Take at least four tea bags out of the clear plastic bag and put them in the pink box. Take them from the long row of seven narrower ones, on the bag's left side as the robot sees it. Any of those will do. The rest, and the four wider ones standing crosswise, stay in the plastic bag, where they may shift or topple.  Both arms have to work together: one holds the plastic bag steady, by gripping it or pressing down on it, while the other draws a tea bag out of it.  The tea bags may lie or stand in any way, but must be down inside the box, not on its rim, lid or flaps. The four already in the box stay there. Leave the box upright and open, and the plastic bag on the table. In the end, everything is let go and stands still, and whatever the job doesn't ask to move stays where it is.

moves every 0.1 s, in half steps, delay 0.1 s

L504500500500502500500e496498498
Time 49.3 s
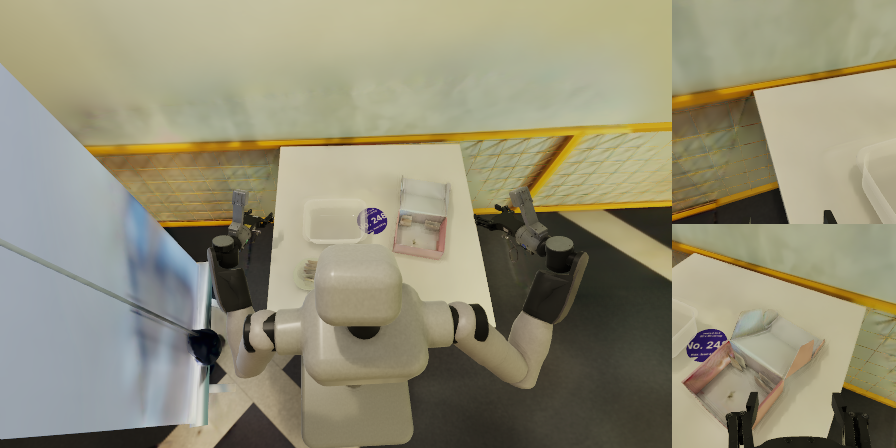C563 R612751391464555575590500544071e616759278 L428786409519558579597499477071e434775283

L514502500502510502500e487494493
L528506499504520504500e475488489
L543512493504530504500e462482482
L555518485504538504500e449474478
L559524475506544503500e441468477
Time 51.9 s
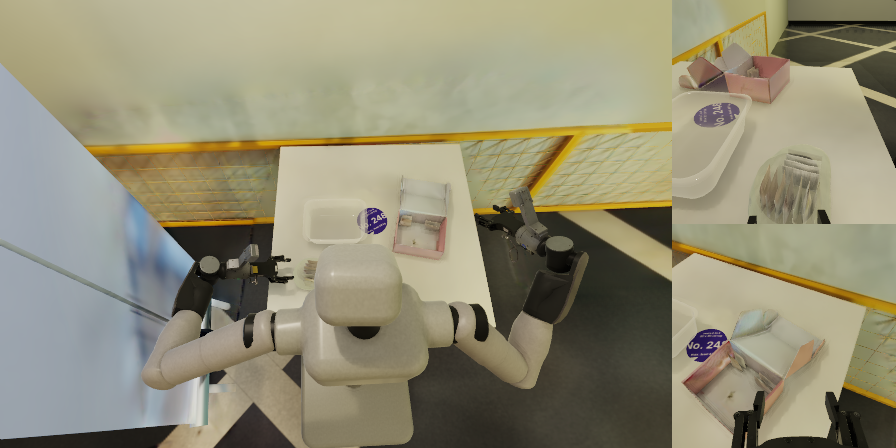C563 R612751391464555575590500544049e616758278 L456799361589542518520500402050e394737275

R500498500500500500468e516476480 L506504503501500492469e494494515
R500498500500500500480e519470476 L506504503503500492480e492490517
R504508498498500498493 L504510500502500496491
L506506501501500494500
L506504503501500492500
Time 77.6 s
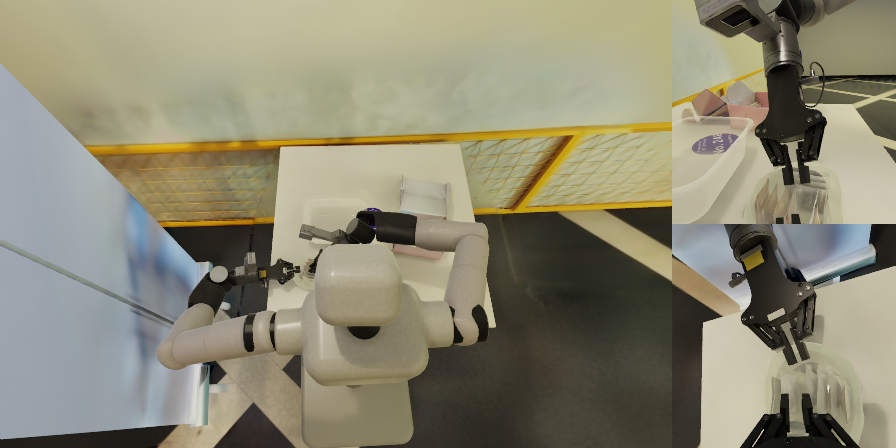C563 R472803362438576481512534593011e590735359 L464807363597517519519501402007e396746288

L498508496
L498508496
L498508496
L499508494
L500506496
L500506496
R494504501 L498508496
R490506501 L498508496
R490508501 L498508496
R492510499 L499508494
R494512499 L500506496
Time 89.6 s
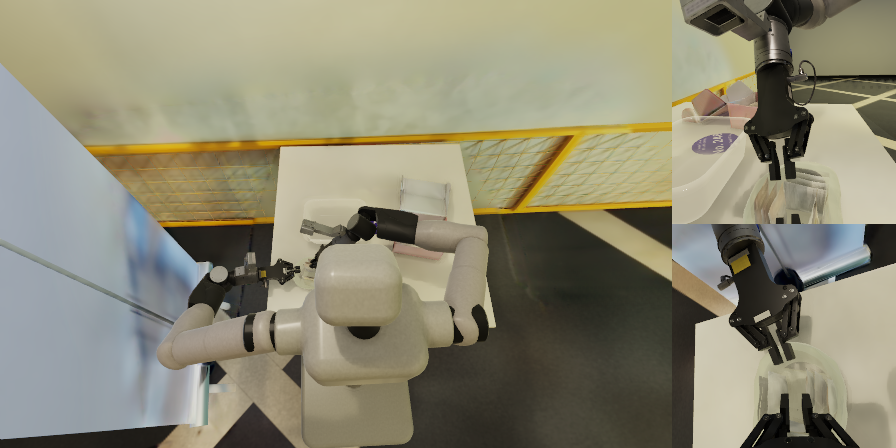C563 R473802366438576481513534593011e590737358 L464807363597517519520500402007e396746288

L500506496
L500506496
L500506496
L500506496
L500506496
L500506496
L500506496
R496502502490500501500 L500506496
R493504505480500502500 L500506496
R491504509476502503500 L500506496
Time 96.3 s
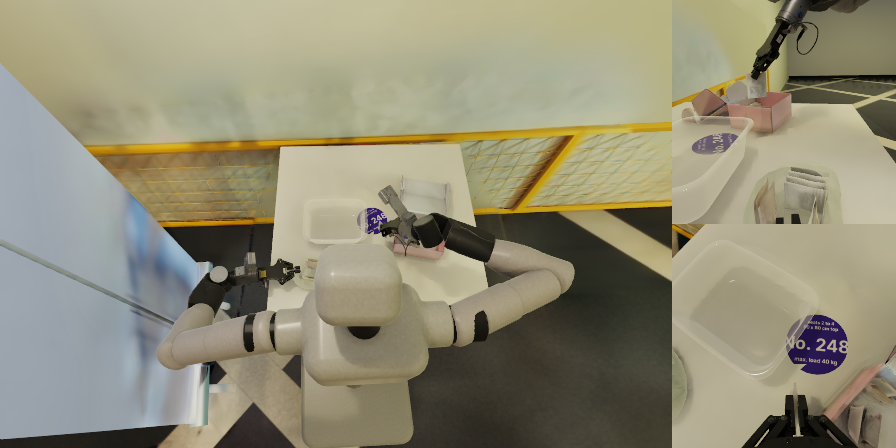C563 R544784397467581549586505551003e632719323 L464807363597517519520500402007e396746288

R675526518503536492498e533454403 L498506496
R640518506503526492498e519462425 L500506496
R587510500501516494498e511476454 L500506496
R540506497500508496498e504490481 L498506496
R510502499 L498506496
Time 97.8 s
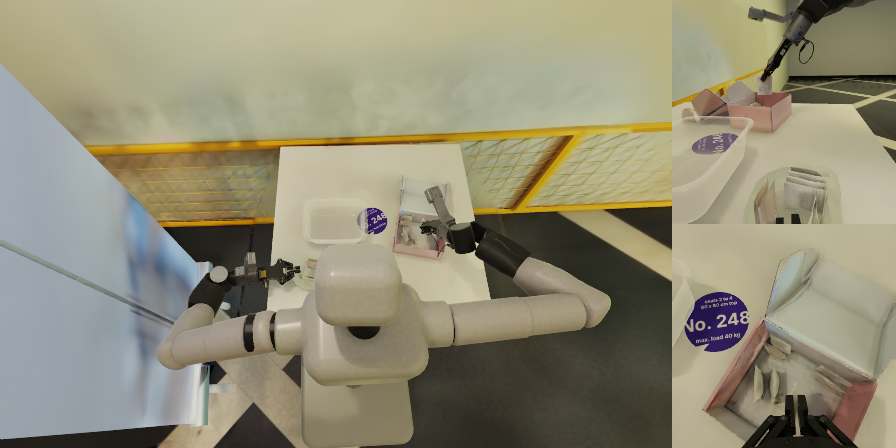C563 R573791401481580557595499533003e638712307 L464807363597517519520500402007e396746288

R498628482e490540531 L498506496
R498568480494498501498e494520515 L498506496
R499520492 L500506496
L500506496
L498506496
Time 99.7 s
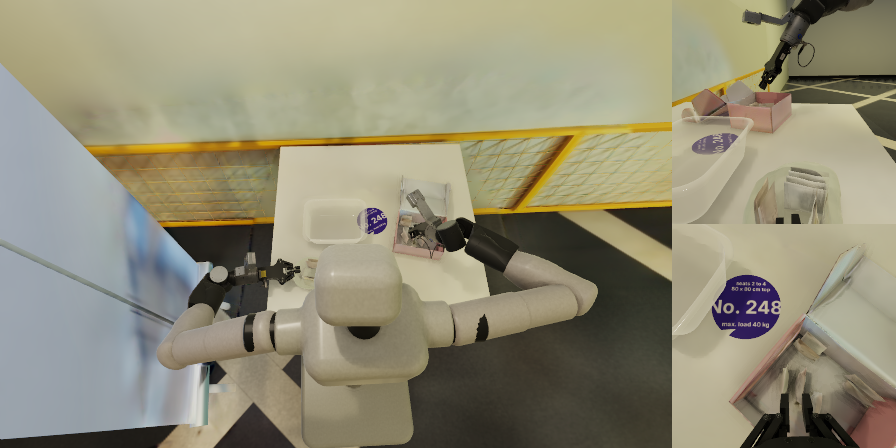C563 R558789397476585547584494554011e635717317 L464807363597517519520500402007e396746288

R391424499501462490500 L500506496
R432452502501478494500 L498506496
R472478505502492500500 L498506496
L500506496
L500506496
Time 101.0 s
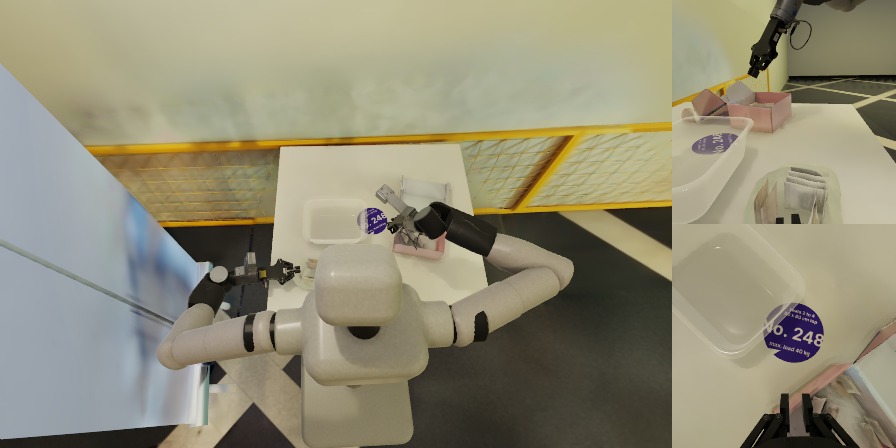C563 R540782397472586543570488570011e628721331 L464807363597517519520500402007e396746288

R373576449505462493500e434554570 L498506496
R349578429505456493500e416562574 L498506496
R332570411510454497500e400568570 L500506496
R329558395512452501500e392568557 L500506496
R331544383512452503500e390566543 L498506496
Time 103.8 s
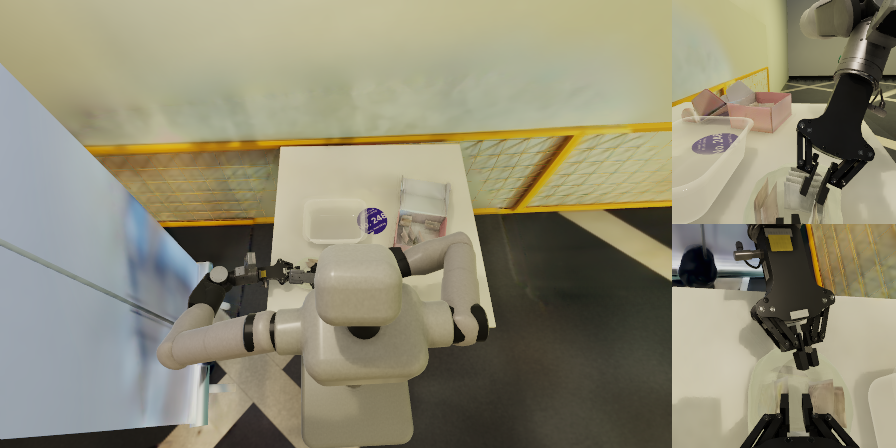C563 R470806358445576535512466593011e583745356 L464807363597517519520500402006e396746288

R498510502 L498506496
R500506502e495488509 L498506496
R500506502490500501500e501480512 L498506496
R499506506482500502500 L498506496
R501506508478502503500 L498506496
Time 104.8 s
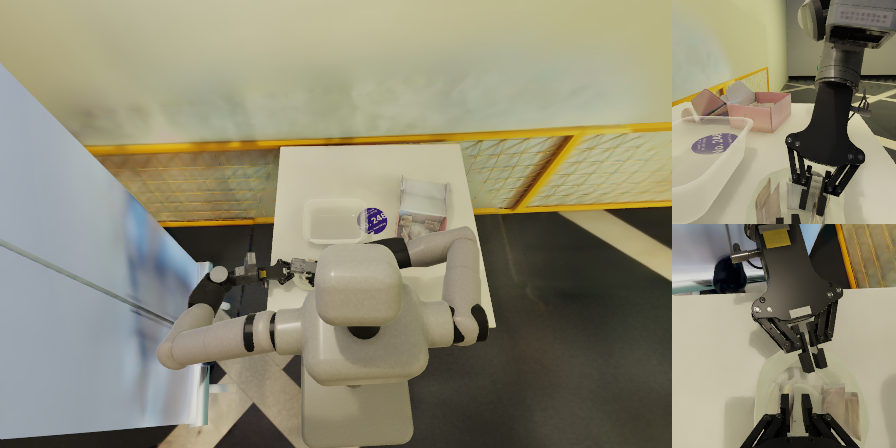C563 R469809358442580516512490599011e585740358 L464807363597517519519500402006e396746288

R499502510488502501500 L498506496
R497504506482500502500 L498506496
R499504512486502502500 L498506496
R501500512 L498506496
R500498504 L498506496
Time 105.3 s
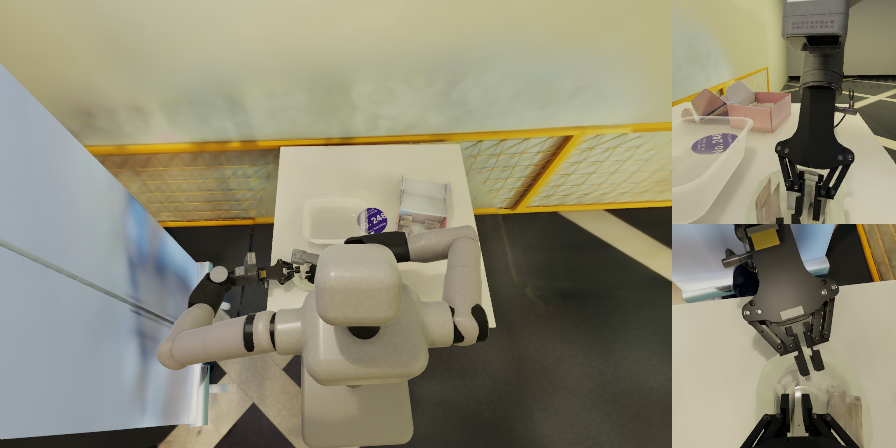C563 R468810359442581507513500599011e586739358 L464807363597517519519500402006e396746288

L498506496
L498506496
L498506496
L498506496
L498506496
L498506496
R500498500500500500489 L498506496
R500498500500500500489 L498506496
R502474502 L498506496
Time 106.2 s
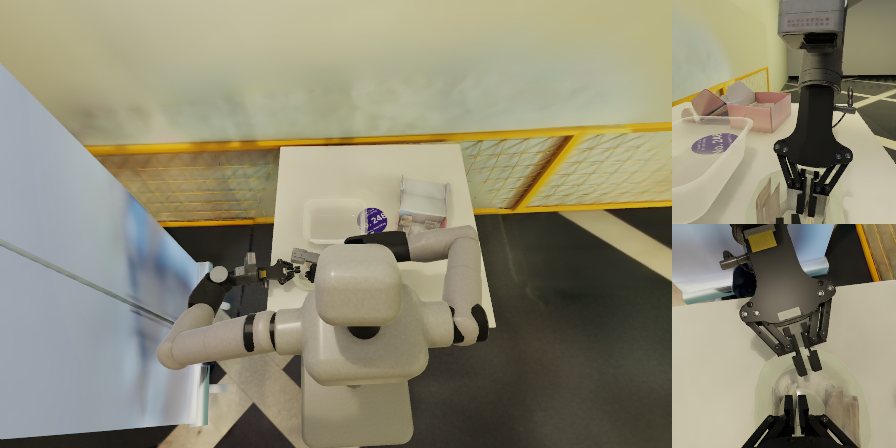C563 R468810359442581508513500599003e586739358 L464807363597517519519500402006e396746288

R504452500 L498506496
R504418502 L498506496
R506400501 L498506496
R527396527504516502498 L498506496
R550404548504532502498 L498506496
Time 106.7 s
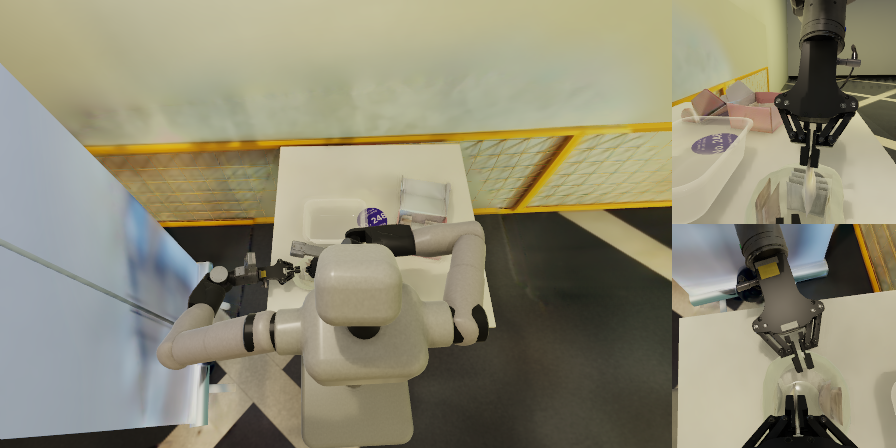C563 R471793360443581509516501599002e589734359 L464807363597517519519500402006e396746288

R567418557500536502498e559464489 L498506496
R574428562500536502498e563452489 L498506496
R579430573504538500498 L498506496
R579430569504538502498 L498506496
R545456541504522502498 L498506496
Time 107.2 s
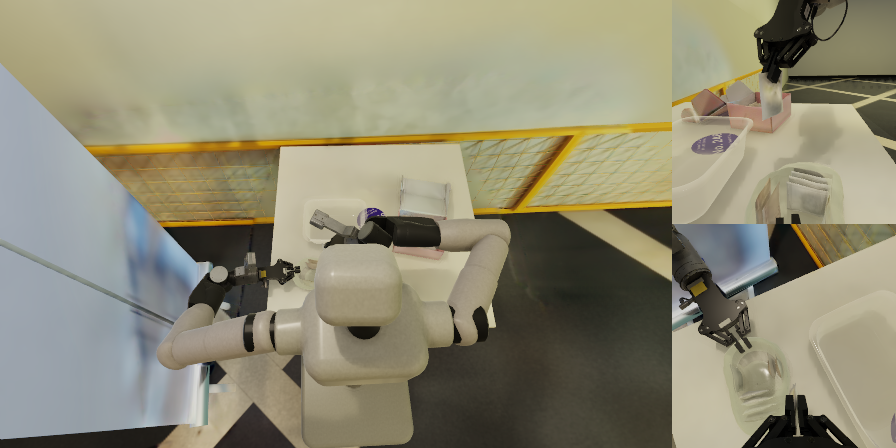C563 R489774374448581527547501588003e602726356 L464807363597517519519500402006e396746288

R514484516502506502498 L498506496
L498506496
L498506496
L498506496
L498506496
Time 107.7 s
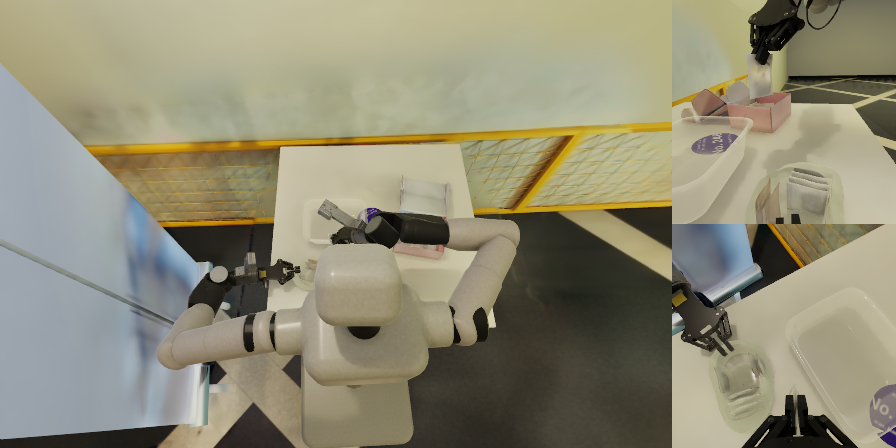C563 R493771378449581531552500585003e607724354 L464807363597517519519500402006e396746288

L498506496
L498506496
R509504507500504500498e506500497 L498506496
R535512526498512500498e526500483 L498506496
R570524548494524503498e552498462 L498506496
R609536568493534505498e575496437 L498506496
R644546578494542503498e589492417 L498506496
R674552576494546501498e591484399 L498506496
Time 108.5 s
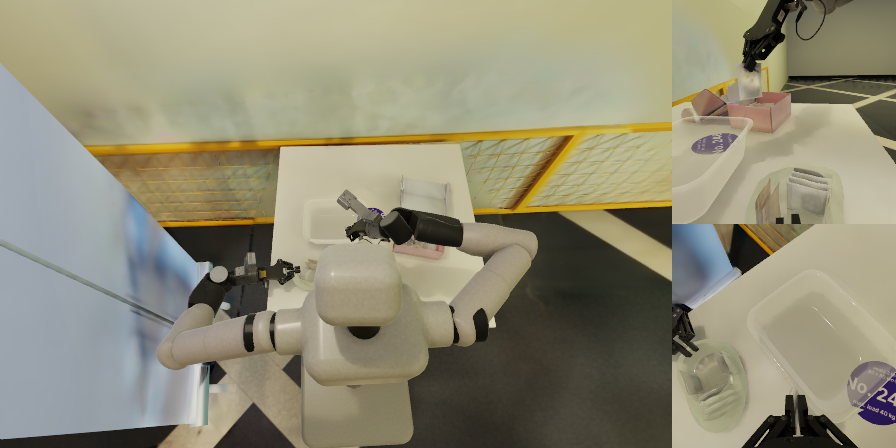C563 R512776391454580539569504572003e619722342 L464807363597517519519500402006e396746288

R695550564496546500498e585474385 L498506496
R709546550500546498498e576464376 L498506496
R709538530499542494498e560460378 L498506496
R697530511501536492498e543458386 L498506496
R669518500503530494498e528458400 L498506496
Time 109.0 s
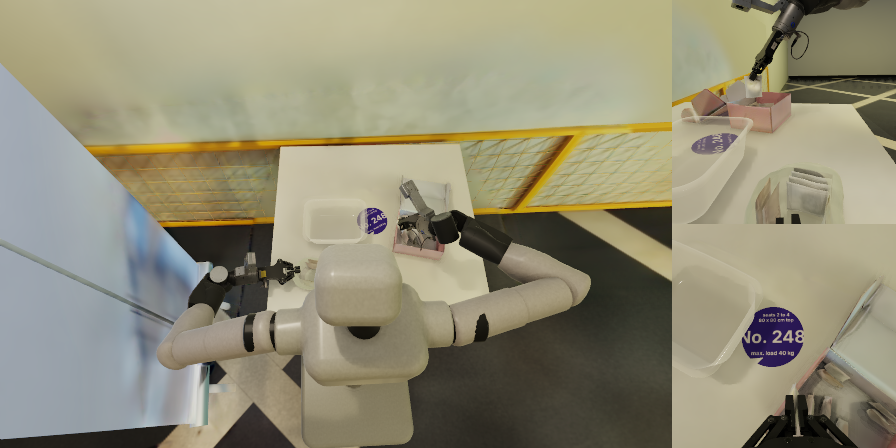C563 R561786402472580553590503543003e636715316 L464807363597517519519500402006e396746288

R630512491501522494498e517464423 L498506496
R582508492499514494498e507478455 L498506496
R534502496500506498498e502492482 L498506496
R506498499 L498506496
L498506496
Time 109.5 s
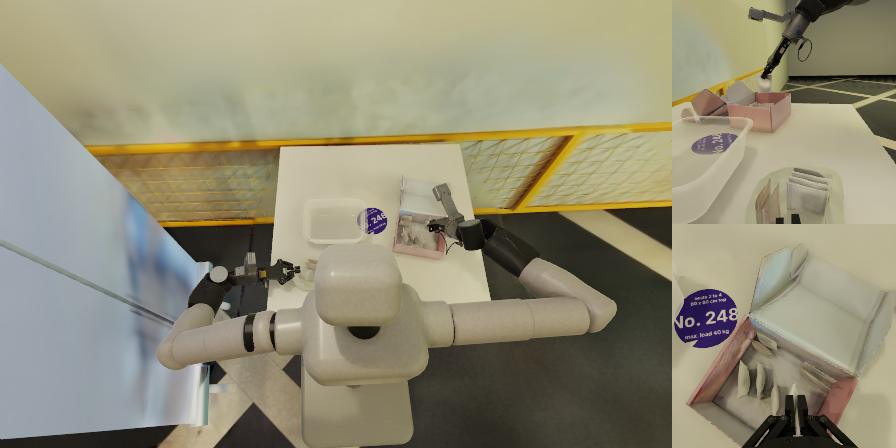C563 R579787401481581555594500533003e639710305 L464807363597517519519500402006e396746288

L498506496
L498506496
L498506496
L498506496
L498506496
L498506496
R500526504e499506510 L498506496
R501586508500502500498e496522533 L498506496
R500640498e490538548 L498506496
R498630482e491536539 L498506496
R498570480e494518517 L498506496
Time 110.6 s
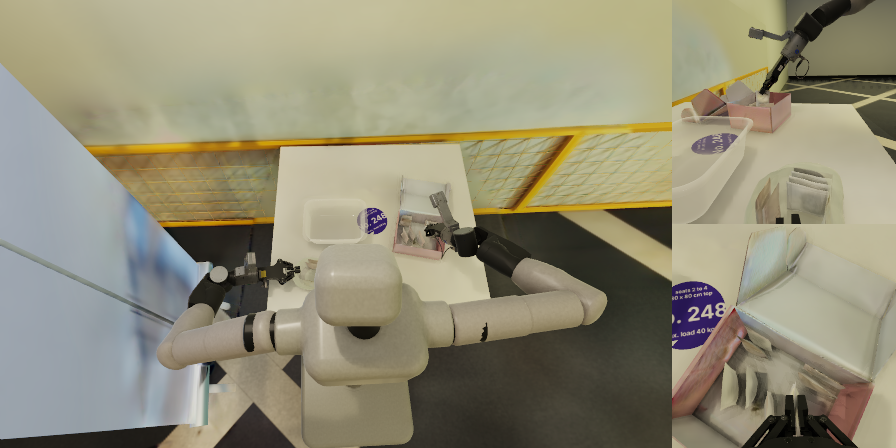C563 R579807402481580557595500532003e638714309 L464807363597517519519500402006e396746288

R499520492 L498506496
L498506496
L498506496
L498506496
L498506496
L498506496
L498506496
L498506496
R500500500500498500514 L498498496
R500498500500498500510 L498490496
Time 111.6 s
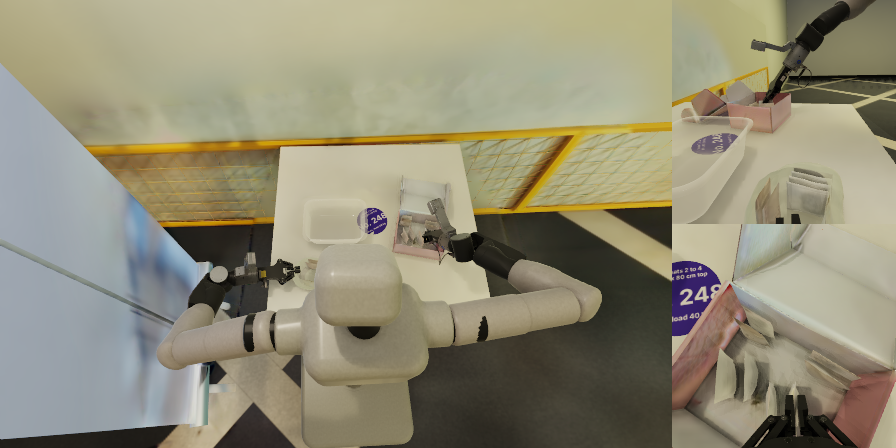C563 R579809401481581556595500533003e638715311 L463807363597517519519500402006e396745288

R502472500500500500507 L492472497
R500444500 L486454500
R502412498 L463440494
R505398489 L444434488e468424500
R512394478 L432436486e468416502
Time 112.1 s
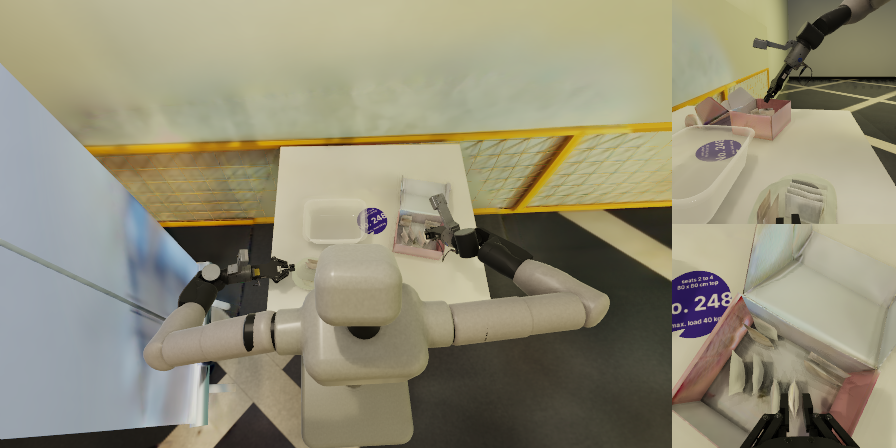C563 R579795399481582554594501533012e639711305 L456795362597517520520500402006e391735286

R513398470 L427440482
R510438481 L456466489
R504476498 L485492496
hold
hold
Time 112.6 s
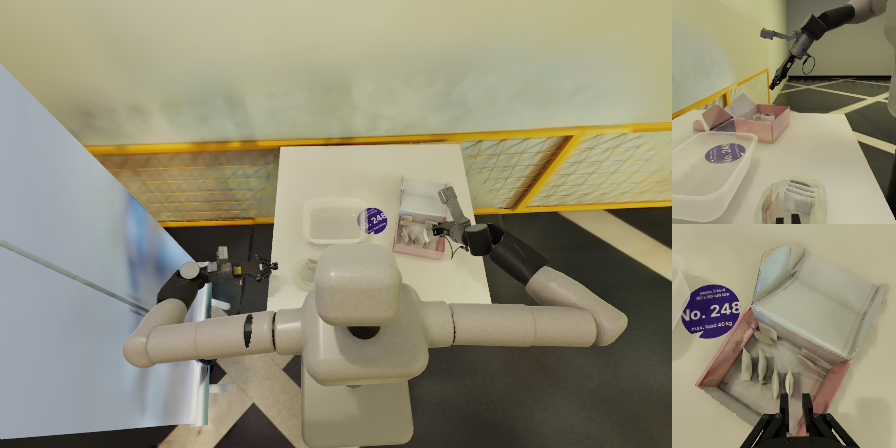C563 R581783395481581556595500533012e639706296 L447788359597518519520500402006e387724287

hold
hold
hold
hold
hold
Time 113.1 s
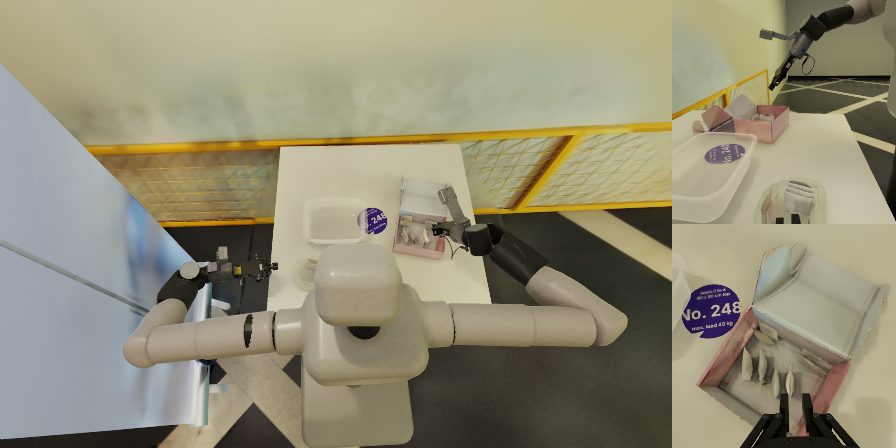C563 R581783395481581556594500533012e639706296 L447788359597518519519500402006e387724287

hold
hold
hold
hold
hold
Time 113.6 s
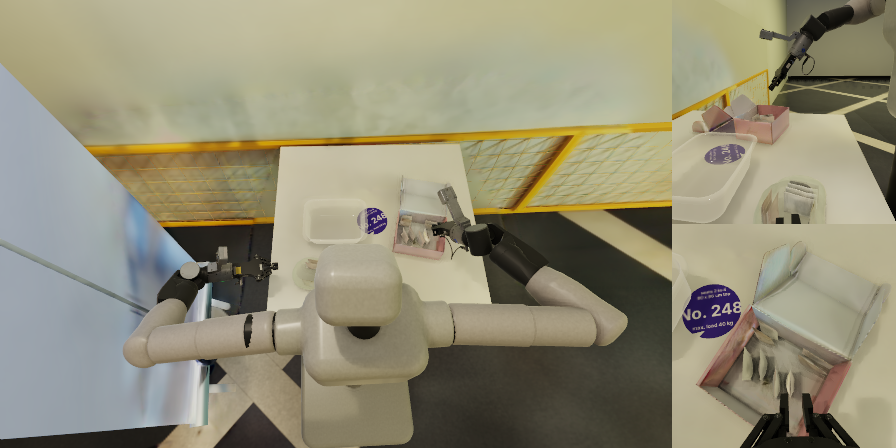C563 R581783395481581556594500533012e639706296 L447788359597518519519500402006e387724287

done
